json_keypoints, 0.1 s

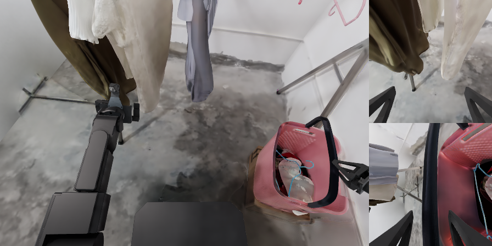R 386 -540 701, 78 41 -47, -19 -56 -80, 49. L 604 264 790, 84 7 -53, -1 -99 -16, 99. Base. Camera 220 24 1306, 50 0 -86, 0 -100 0
{"right": {"points": [292.5, -589.5, 757.5, 392.7, -520.7, 728.8, 379.5, -559.7, 673.0]}, "left": {"points": [503.0, 254.8, 853.4, 603.7, 205.0, 780.4, 605.0, 322.6, 799.0]}, "base": [0.0, 0.0, 0.000]}

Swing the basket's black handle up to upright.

{"right": {"points": [264.2, -605.1, 772.8, 364.6, -536.3, 744.5, 350.9, -575.7, 687.7]}, "left": {"points": [503.0, 254.8, 853.4, 603.7, 204.9, 780.5, 605.0, 322.6, 799.1]}, "base": [0.0, 0.0, 0.002]}
